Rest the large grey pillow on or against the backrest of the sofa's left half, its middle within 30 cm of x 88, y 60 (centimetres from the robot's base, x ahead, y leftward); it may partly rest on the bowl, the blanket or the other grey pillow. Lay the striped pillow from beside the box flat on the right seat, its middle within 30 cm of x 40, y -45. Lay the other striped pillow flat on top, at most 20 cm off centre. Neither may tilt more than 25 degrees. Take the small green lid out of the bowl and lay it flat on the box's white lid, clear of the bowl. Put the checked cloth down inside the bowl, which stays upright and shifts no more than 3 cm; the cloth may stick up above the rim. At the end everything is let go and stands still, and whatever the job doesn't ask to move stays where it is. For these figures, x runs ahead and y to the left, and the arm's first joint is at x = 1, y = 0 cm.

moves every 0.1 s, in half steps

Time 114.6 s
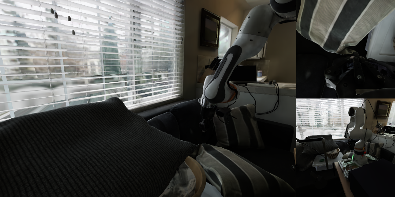C512 R577599446491600502430495429000e625446388

R472504439504494502500
R470514443504494502500
R467524444
R464534442504496502500
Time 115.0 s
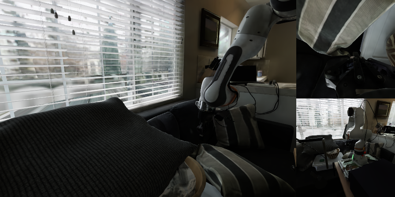C512 R570601437490600501432494427000e621447386

R472532453
R476536463
R484536474
R485536481
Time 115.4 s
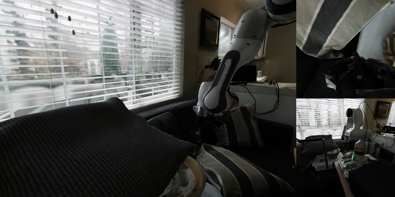C512 R566607431490600500433493426000e617449386

R485534486
R485530490
R487524496
R490520497
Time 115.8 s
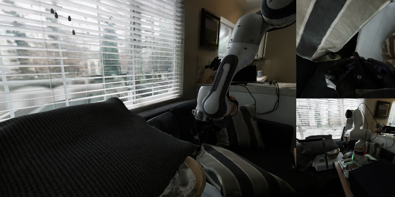C512 R564610428490600500434493426000e614452387

R491518500
R493518501
R493518501
R495514502
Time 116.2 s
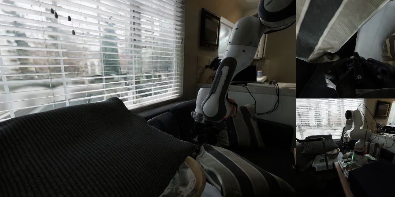C512 R562613427490599500434493426000e612454388

R498508504
R499504506
R501502507
R503500508
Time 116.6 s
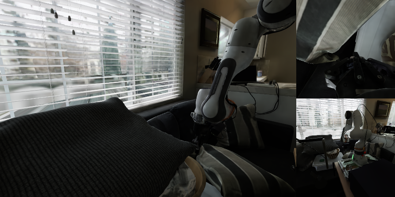C512 R562614427490599500434493426000e612455388

R504500506
R504502504
R506502501
R505500498
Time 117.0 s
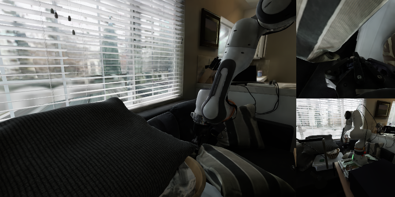C512 R562614428489599502433495426000e611455388

R505498498
R504498497
R504496497
R504496497
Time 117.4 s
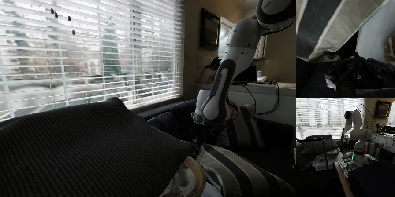C512 R562614428489599503433495426000e611455388

R502496496
R501496498
R501496498
R500496500
R500496500
R500496500
R500496500
R500496500
hold
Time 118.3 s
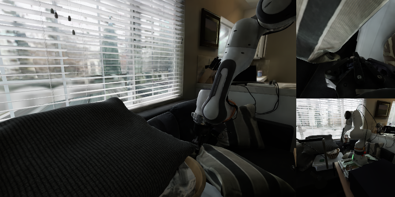C512 R562614428489599503433495426000e611455388

hold
hold
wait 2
R496530498
R493560496
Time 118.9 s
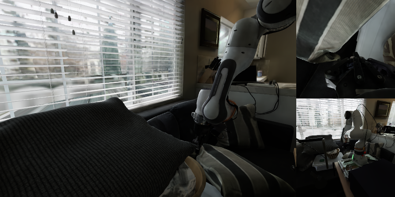C512 R562614428489599503433495426000e611455387

R492564498
R487586500
R478602505
R476590508
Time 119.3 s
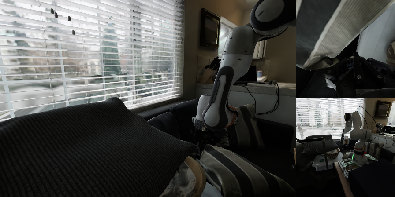C512 R563623426490600502433495426000e607461390

R474600507
R476606508
R490594497
R506580487
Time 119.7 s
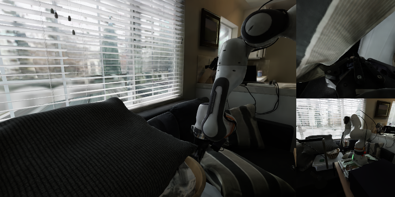C512 R563633425491600502433495426000e603470394

R522562478
R533546469
R540534464
R552530459
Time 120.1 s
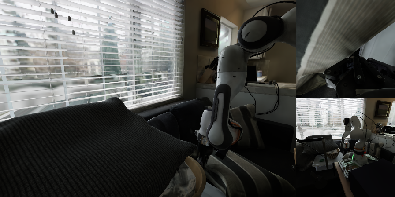C512 R567639420490599503433495426000e602474396

R559528458
R561530458
R561530458
R561532458
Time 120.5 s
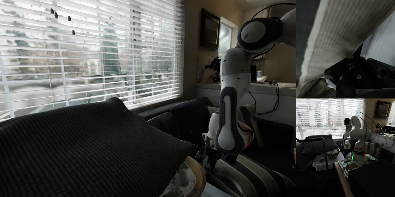C512 R574640415490599503433496426000e603475397

R559534458
R559534458
R556534459
R556534459
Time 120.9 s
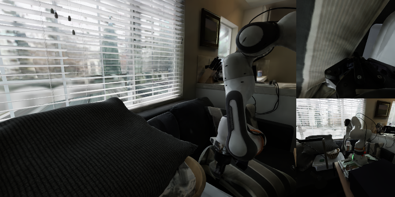C512 R583643409491600503433496426000e603478399

R548528461
R542524465
R516498481
R491472496
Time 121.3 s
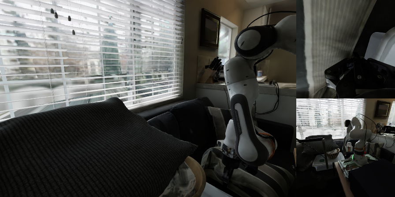C512 R590644403491600503433497426000e604479401

R479428507
R474388512
R481356511
R489336508494500499500
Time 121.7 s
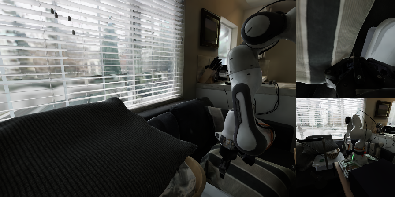C512 R586632407489599505434496425000e608468396

R500332513494504499500
R509332518495506497500
R520342532496512498500
R526350542498516499500
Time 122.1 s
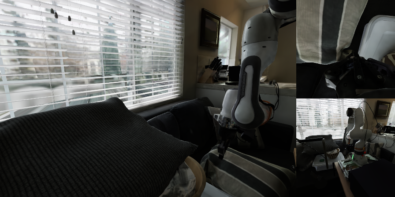C512 R586609412489599505433496426000e621446384

R534362557498520499500
R540370569501524498500
R543376581501526498500
R546380587501528498500
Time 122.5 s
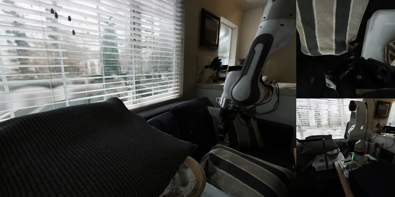C512 R592591423490599507426498433000e634434371

R545384594503528499500
R544384600503530499500
R544386606504530497500
R546388610502530496500
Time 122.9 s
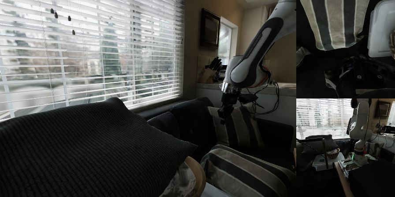C512 R598574437490599511417498444000e643429361

R534420579502522496500
R522454551500514496500
R511484523498508495500
R503498513498504495500
